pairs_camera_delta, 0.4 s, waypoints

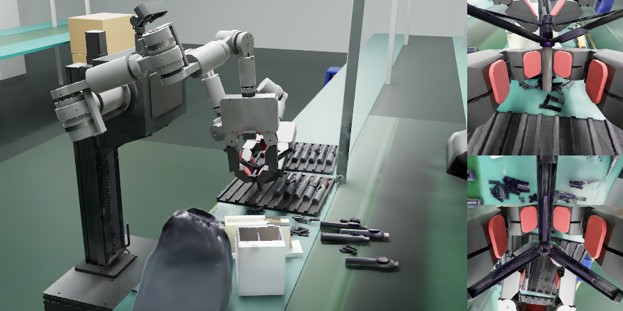R 67 82 1804, 7 93 36, -98 0 18, 3. L 84 82 1874, -24 68 -69, -96 -3 29, 2. Camera 852, 0 -94 -34

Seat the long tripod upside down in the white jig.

R: position x=+1 y=+4 z=+2 rotation rx=-0.1 ry=+0.0 rz=+0.0 grip=-3 | L: position x=+0 y=+1 z=+1 rotation rx=+0.2 ry=+0.2 rz=-0.2 grip=-2
